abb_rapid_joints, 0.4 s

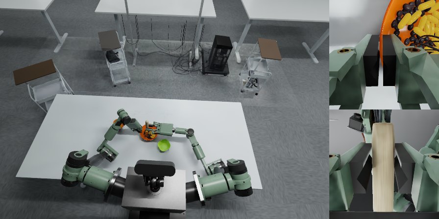R joints 122 -96 -96 -67 92 62 98, 439 103 187, 9 100 -4, -100 9 1, 21. L joints 47 96 -74 -93 -31 114 -51, 464 183 61, 6 -29 -96, 0 -96 29, 3. Camera -187 -33 1391, 55 1 -83, 5 -100 2
T_ROB_R: MoveAbsJ [122.4,-96.4,-96.0,-67.2,92.1,61.9,98.1], vmax, fine, tool0;
T_ROB_R: g_MoveTo 20.9;
T_ROB_L: MoveAbsJ [46.8,95.9,-73.6,-93.4,-31.3,114.1,-50.9], vmax, fine, tool0;
T_ROB_L: g_MoveTo 3.2;

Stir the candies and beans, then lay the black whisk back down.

T_ROB_R: MoveAbsJ [127.5,-97.4,-95.6,-59.5,93.1,61.8,95.3], vmax, fine, tool0;
T_ROB_R: g_MoveTo 0.0;
T_ROB_L: g_MoveTo 0.0;
